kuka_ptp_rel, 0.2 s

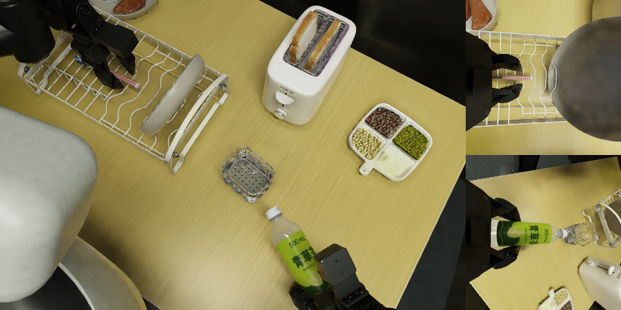R joints 30 -24 -17 -131 33 32 83, 264 -299 77, 21 40 -89, 88 -47 0, 61. L joints -26 57 -41 -105 -15 34 -72, 425 288 74, 6 -23 -97, -100 -3 -5, 35. Camera 140 -194 945, 28 18 -94, 54 -84 0

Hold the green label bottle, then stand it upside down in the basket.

R: PTP_REL {A1 -0.27, A2 -0.08, A3 0.07, A4 -0.07, A5 -0.04, A6 -0.18, A7 -0.08}
R: GRIP(20.8)
